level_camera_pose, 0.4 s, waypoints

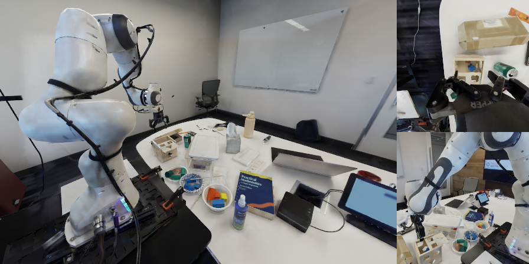R -301 443 939, -2 100 2, 77 1 64, 88. Camera 660, -1 44 90, 100 2 0
R425611485498600502577501564088

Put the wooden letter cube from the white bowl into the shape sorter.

R426609482500600500578500563088
